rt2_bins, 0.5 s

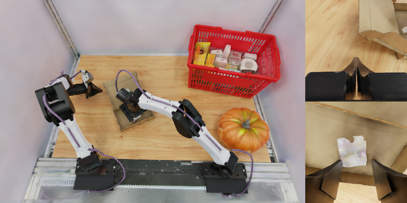R 280 132 21, 27 17 -95, 64 -77 4, 64. L 410 342 78, 43 -83 -34, -89 -46 2, 0. Camera -164 17 952, 50 3 -87, 3 -100 -2

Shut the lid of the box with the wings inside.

0 136 130 148 157 128 132 103 128 128 128 128 128 128 255
